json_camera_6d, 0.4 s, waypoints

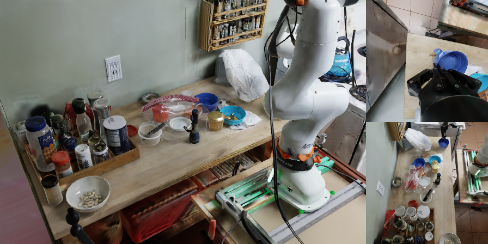R 473 -101 1552, -7 83 55, -75 32 -58, 6. Camera 915, 0 -80 -60
{"arm": {"position": [0.473, -0.101, 1.552], "rotation": [0.661, 0.451, -0.599, -0.747, 0.317, -0.585], "gripper": 0.006}}

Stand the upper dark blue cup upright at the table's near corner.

{"arm": {"position": [0.479, -0.088, 1.566], "rotation": [0.661, 0.444, -0.605, -0.749, 0.336, -0.572], "gripper": 0.000}}
